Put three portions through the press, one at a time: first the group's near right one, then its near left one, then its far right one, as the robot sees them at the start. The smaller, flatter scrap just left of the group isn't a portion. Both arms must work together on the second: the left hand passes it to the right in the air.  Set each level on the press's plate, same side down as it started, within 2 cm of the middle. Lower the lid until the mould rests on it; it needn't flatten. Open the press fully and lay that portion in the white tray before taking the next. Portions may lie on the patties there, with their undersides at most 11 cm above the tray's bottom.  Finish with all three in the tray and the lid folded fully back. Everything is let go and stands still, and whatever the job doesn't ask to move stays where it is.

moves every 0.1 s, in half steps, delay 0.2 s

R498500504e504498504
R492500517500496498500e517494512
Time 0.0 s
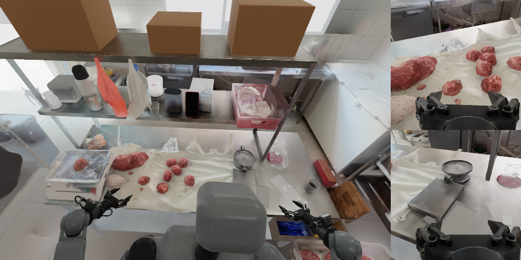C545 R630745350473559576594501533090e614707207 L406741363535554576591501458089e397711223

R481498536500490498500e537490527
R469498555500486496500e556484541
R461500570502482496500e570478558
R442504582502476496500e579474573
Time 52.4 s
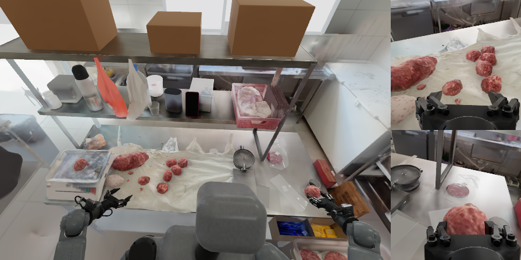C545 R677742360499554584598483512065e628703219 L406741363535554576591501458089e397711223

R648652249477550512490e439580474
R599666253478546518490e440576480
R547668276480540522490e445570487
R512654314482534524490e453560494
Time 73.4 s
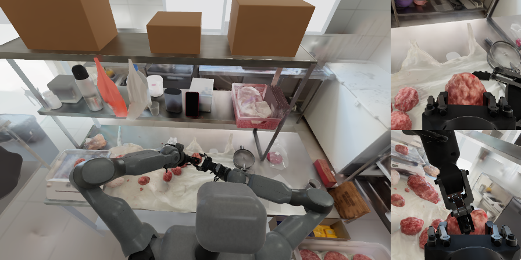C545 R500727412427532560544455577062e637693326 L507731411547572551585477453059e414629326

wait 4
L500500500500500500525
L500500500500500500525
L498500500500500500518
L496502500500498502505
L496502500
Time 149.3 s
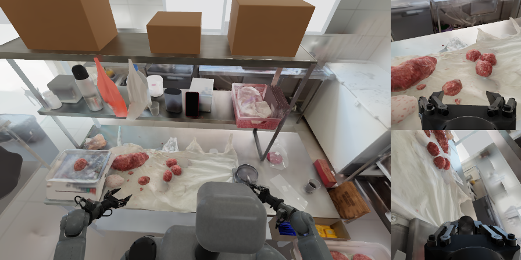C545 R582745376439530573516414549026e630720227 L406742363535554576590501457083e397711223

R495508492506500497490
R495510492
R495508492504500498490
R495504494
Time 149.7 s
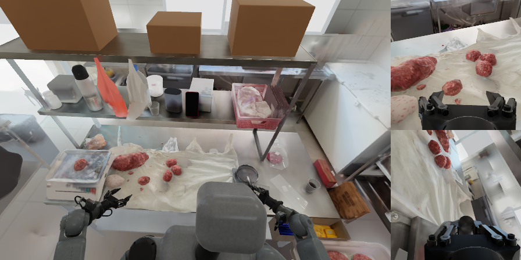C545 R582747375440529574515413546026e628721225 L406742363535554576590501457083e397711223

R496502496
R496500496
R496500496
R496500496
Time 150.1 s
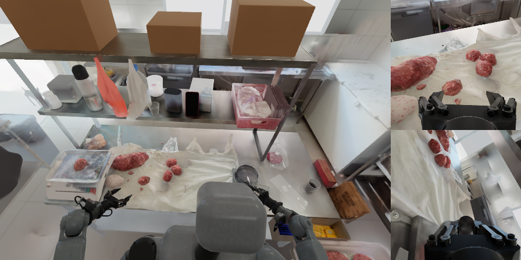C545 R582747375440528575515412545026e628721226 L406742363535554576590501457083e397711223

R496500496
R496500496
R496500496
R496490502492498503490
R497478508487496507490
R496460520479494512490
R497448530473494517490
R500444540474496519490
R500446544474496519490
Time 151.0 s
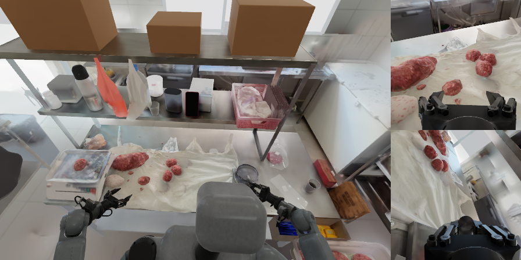C545 R583740379436533569523422558026e635716233 L406742363535554576590501457083e397711223

R501448550474498519490
R503450554474500521490
R506454558474504523490
R506458560474508523490
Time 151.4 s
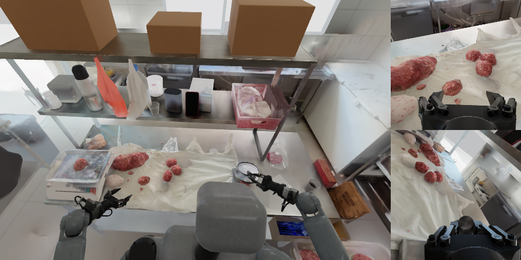C545 R583731387431535563533438571026e643710246 L406742363535554576590501457083e397711223

R506464558478510522490
R507470554480510520490
R507476552482510518490
R507478552482512518490
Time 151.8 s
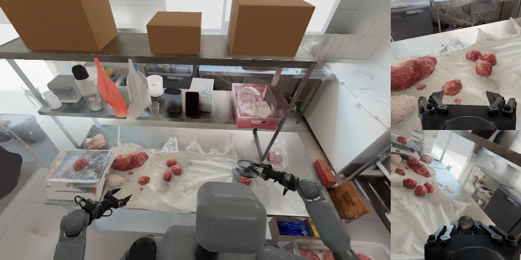C545 R584722399428534561548460578026e649703260 L406742363535554576590501457083e397711223

R509480553484514520490
R509484553486516519490
R509488553486518517490
R511490553486518517490
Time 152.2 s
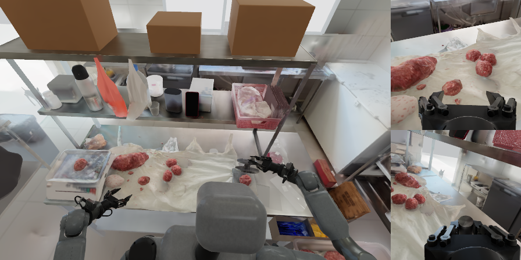C545 R586718410429530564560478577026e651698268 L406742363535554576590501457083e397711223

R511492553486520517490
R511494555485522515490
R511498555487524513490
R511500555489526513490
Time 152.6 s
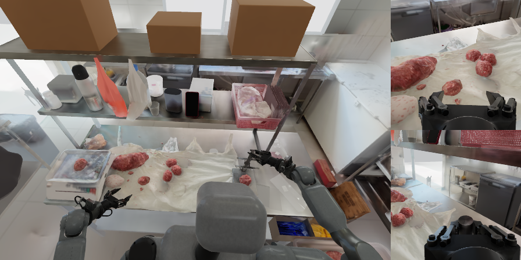C545 R587716420435529571572494569026e652694275 L406742363535554576590501457083e397711223

R511504555491526513490
R511506553491526511490
R511510553491528509490
R511512553491528507490
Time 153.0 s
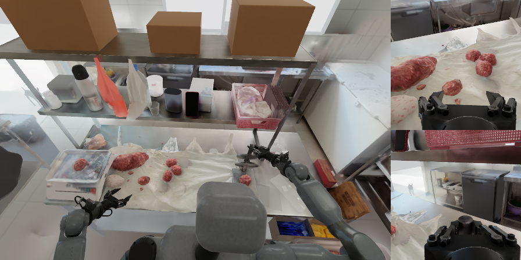C545 R589715432447528580584506554026e651690281 L406742363535554576590501457083e397711223

R511516551490528503490
R511518551492528501490
R511520551492528501490
R511522551492528499490
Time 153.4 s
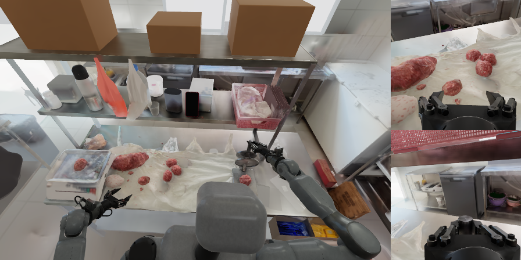C545 R592718443463531588593512534026e650686290 L406742363535554576590501457083e397711223

R511524551492524497490
R511526549491522495490e482488564
R511530549491522495490e478492564
R511532549491520495490
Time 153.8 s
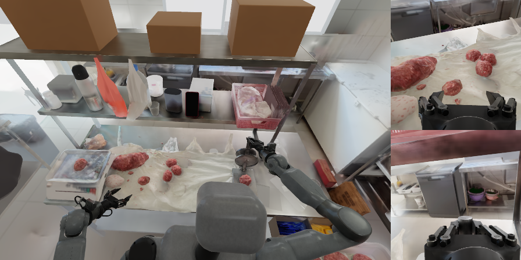C545 R594722452480537591598513516026e647681302 L406742363535554576590501457083e397711223

R511534547491520491490
R510536545493520491490
R508538543491516491490
R508540541489512493490
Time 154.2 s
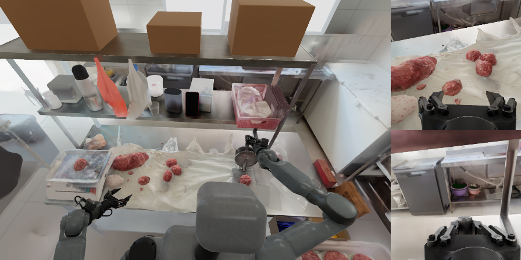C545 R596728462495542591600509501026e642679315 L406742363535554576590501457083e397711223

R508540539489510493490
R510542537489508493490
R509544535489508493490
R509546535489508493490
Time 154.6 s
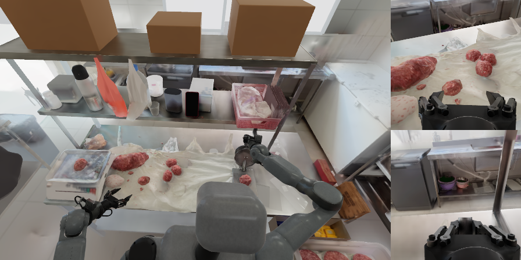C545 R597736469503549587600504494026e636678326 L406742363535554576590501457083e397711223

R509548533487506495490
R509550531486502497490
R509550527486502501490
R508550525488502501490
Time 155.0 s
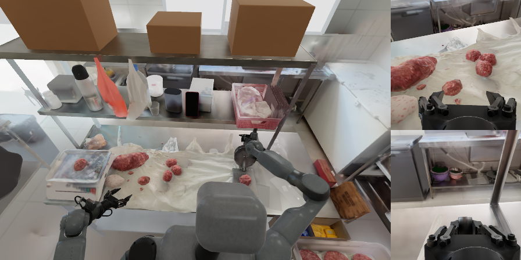C545 R598745476507557582600500491026e629678334 L406742363535554576590501457083e397711223

R508552523488502501490
R508554523486502501490
R508556519484502502490
R508554517484502502490
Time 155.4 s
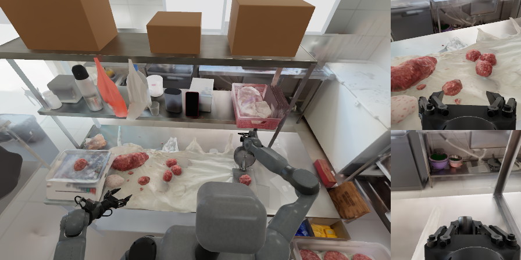C545 R598754480507563577600501491026e624680340 L406742363535554576590501457083e397711223

R507554513484502502490
R507556511482502500490
R507556509482502500490
R507554507484502502490
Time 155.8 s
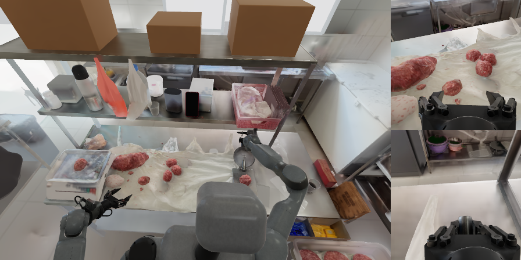C545 R598765483505572569600501491026e617683347 L406742363535554576590501457083e397711223

R507534505490502501490
R506530503492502501490e470498519
R506530501492500501490e469496517
R506526501494500497490
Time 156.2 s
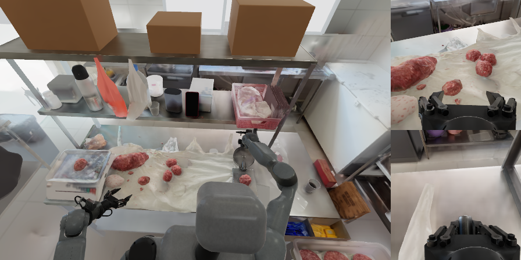C545 R599775483504580560599502490026e609687353 L406742363535554576590501457083e397711223

R506520501496502498490
R506518501496502500490
R506514501
R506512501498500500490e481496510
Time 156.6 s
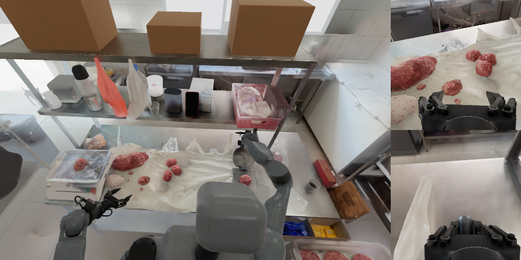C545 R599779483505582557600501490026e605687355 L406742363535554576590501457083e397711223

R506510501498500500490e479492510
R508506501498500496490
R506506501
R506506501498502498490
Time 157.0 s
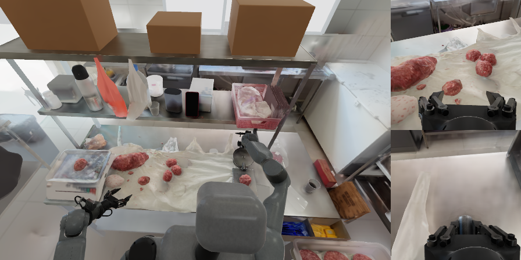C545 R598783483504583555600502491026e601687357 L406742363535554576590501457083e397711223

R506504503
R506500503
R506496503
R506496503
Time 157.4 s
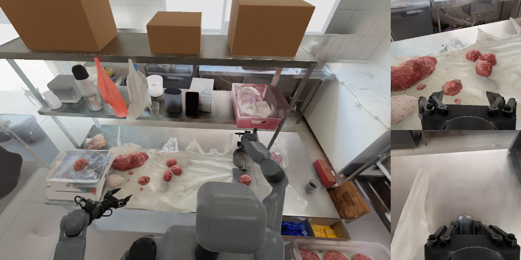C545 R598784483504584554600501490026e600688357 L406742363535554576590501457083e397711223

R506496503
R506496503
R506496503
R506496503
R506496503
R506464501508500499540
R506432499514500499540
R503416490522500498540
R492424481526498497539
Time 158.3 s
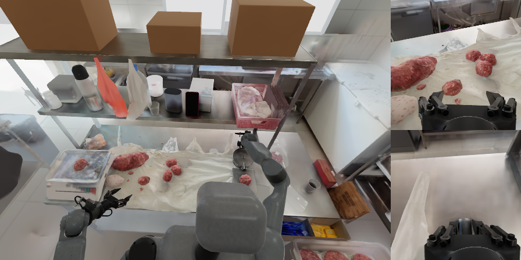C545 R600780483506582557599500490040e603685355 L406742363535554576590501457083e397711223

R487436465526496499526
R488436461528498499514
R491442451526498497500e561466442
R489448447526498497500e555474442
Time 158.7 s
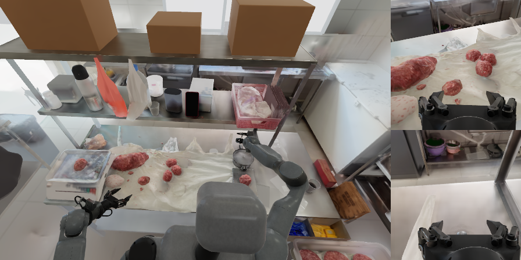C545 R600760481508565575599500489088e617675345 L406742363535554576590501457083e397711223

R490472463514498499500
R492502479
R495506494
R494506497
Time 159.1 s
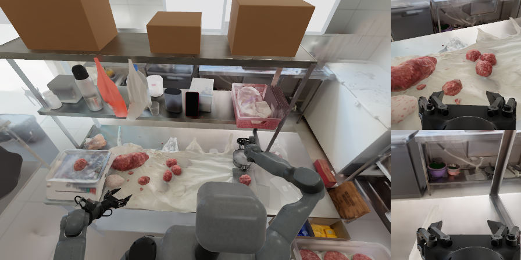C545 R599753474509556583599501489088e625671337 L406742363535554576590501457083e397711223

R494506497
R494506497
R494506497
R494504497
R496502498
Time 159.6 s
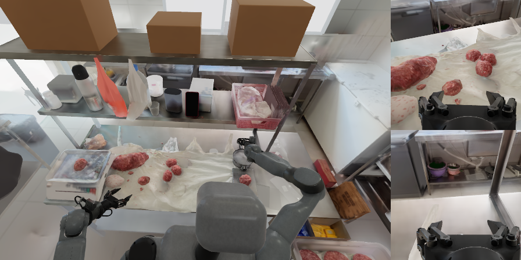C545 R599753474509556582599500489088e625671337 L406742363535554576590501457083e397711223

hold
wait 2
R496502498500496500500e504502498
R487506493500490502500e515510489
R478512484501482506500e530522475
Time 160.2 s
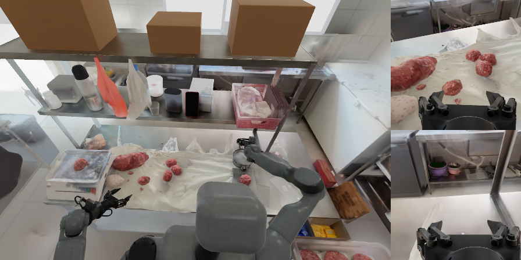C545 R598754474507556582600500491088e626672336 L406742363535554576590501457083e397711223

R469514471501476510500e544534460
R466514455503470512500e555542444
R464510441503464514500e562546430
R472506422503462512500e562550416
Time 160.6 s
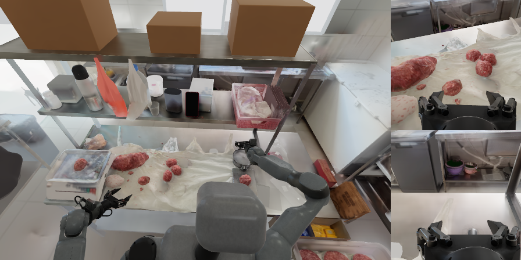C545 R589755469488555583599505511088e633677329 L406742363535554576590501457083e397711223

R483496407505462510500e563550401
R491494388503460508500e558548390
R506494375502462502500e551542381
R523496367502466496500e542536375
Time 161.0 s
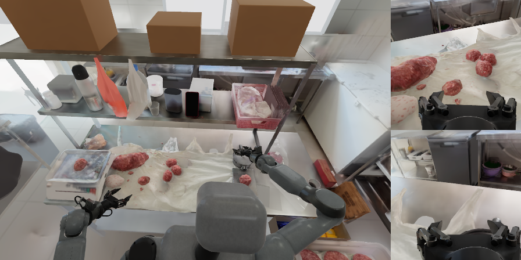C545 R582756453463552577592509538088e643685315 L406742363535554576590501457083e397711223

R535500360499468492500e532528374
R545504359497472488500e522520375
R553508362493478487500e513512380
R556512370490482485500e506506391
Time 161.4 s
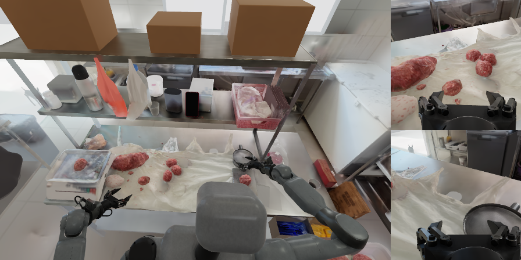C545 R584756426445555563578505563088e650692291 L406742363535554576590501457083e397711223

R555512384492486485500e499500404
R549510405493490487500e496498420
R539508428493494489500e494496442
R524502459495498492500e497496464
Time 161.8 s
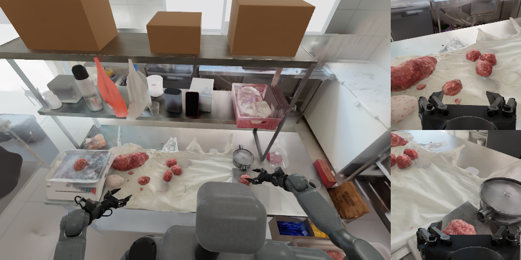C545 R594760398444566550567501574088e651693271 L406742363535554576590501457083e397711223

R511498485e498498484
R502498498
hold
hold
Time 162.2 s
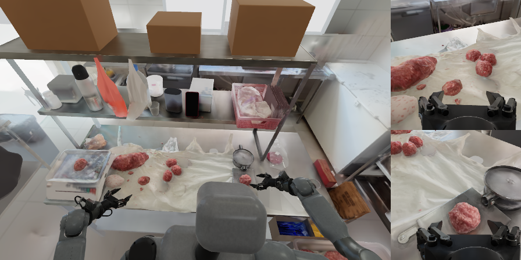C545 R597760392445569548567501575088e651693266 L406742363535554576590501457083e397711223

hold
R489520513
R476540526
R468550525
R472544523
R480536518
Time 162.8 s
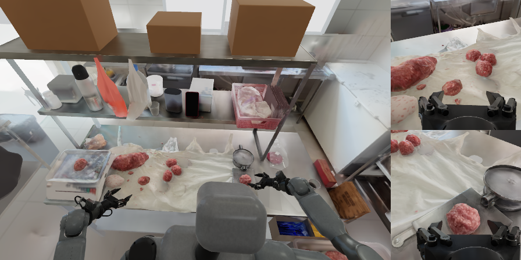C545 R594766397446569549567500574088e651693270 L406742363535554576590501457083e397711223

R487522509
R491518509
R491518511
R491518509
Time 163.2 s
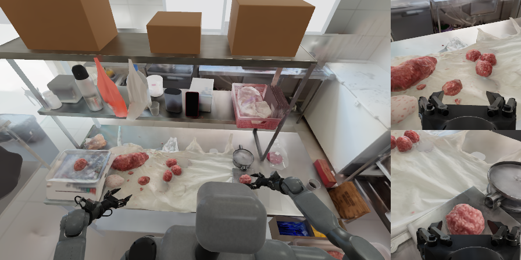C545 R591771399446569548567500575088e652693276 L406742363535554576590501457083e397711223

R491516509
R493512509
R494510505
R496510504
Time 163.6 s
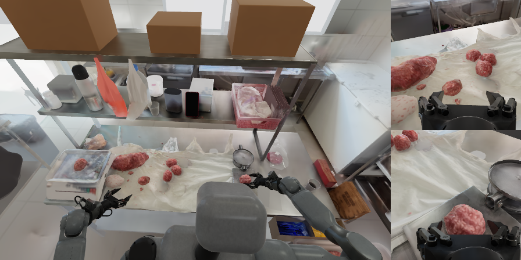C545 R589774401446569548567500575088e652693278 L406742363535554576590501457083e397711223

R497510506
R495510507
R496506504
R498504502
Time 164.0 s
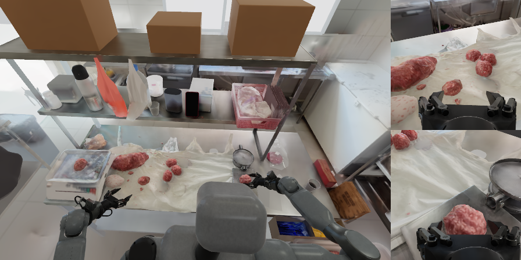C545 R588775402446569548567500575088e652694280 L406742363535554576590501457083e397711223

hold
hold
hold
R500502500500500502461
R500502500500500500461
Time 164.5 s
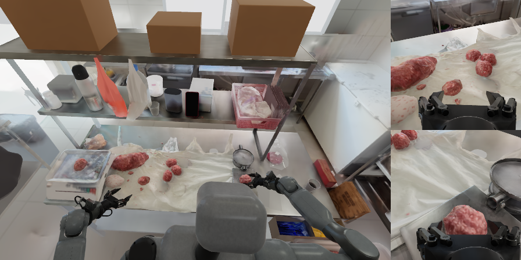C545 R588776402446569548566500575088e652694281 L406742363535554576590501457083e397711223

R502502500500500500472
R502502500500500500487
R502502500500500500489
R502502500500500500489
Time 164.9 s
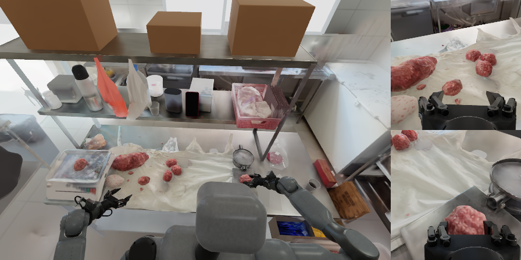C545 R588775402445568548566501575062e652694280 L406742363535554576590501457083e397711223

R502502500500500500489
R517466492502506502490
R532430483504510502490
R550410477511516505490
R556408476517520508490
R567420469515524509490
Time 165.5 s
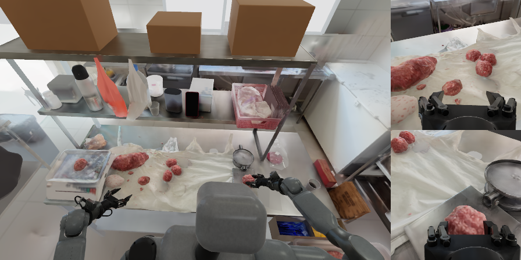C545 R593766399447567553571500571062e651693270 L406742363535554576590501457083e397711223

R569422467515524509490
R569422467515524509490
R571424465515524509490
R573426465515524509490
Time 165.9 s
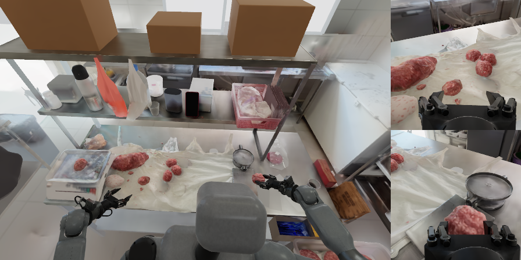C545 R607753392453558566581499558062e647692251 L406742363535554576590501457083e397711223

R573428463515524509490
R573428463515524507490
R573428461515524507490
R544454478511514505490
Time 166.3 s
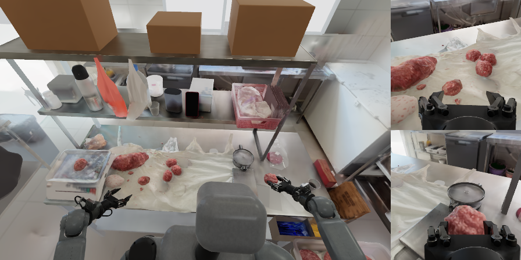C545 R621740385462549578590500544062e641693235 L406742363535554576590501457083e397711223

R513480493506504501490e488492483
R496490500e498490498
R498496498
R498492500
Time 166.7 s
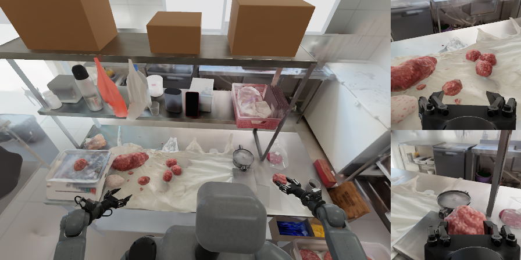C545 R627735382466545582593500538062e636693228 L406742363535554576590501457083e397711223

R496492502
R496492502
R498496500
hold
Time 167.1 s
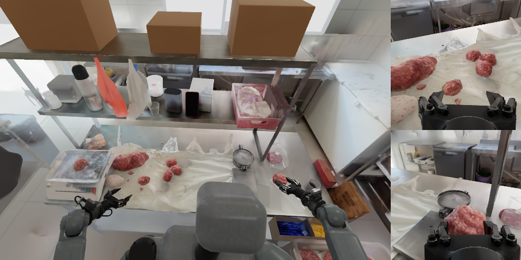C545 R627735382466545583593499538062e636692228 L406742363535554576590501457083e397711223

hold
hold
R541512488498510498490e493502489
R654546447491536495490e470506461
R793598367481568494490e441512425
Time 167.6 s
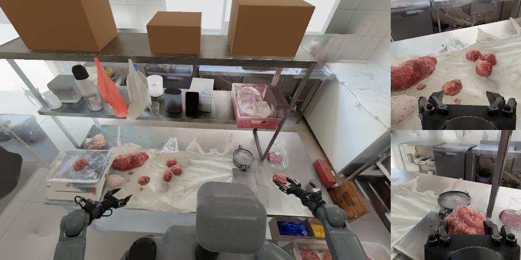C545 R627734382467545583593499537062e635693227 L406742363535554576590501457083e397711223

R718576388485550495490e455510446
R743602312480562498490e435516434
R656570364486542499490e456512456
R722622235476568500490e423518433
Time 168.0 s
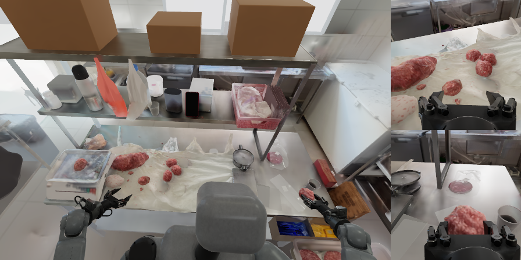C545 R669749362498554584600497505062e627694217 L406742363535554576590501457083e397711223

R629582319486542499490e448514457
R657634189472566503490e418520442
R583584299482540504490e446516465
R581622197475556508490e423518455
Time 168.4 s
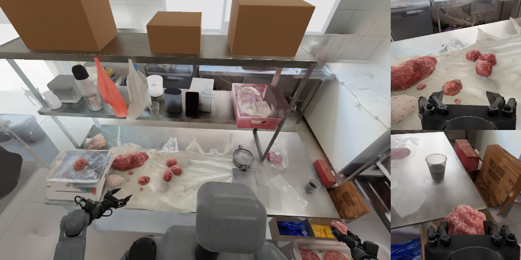C545 R706770316530565570594494466062e613698206 L406742363535554576590501457083e397711223

R542626186475556508490e420522460
R521596261481542508490e439514470
R494550374490520505490e466508485
R496518458496506502490e487504495
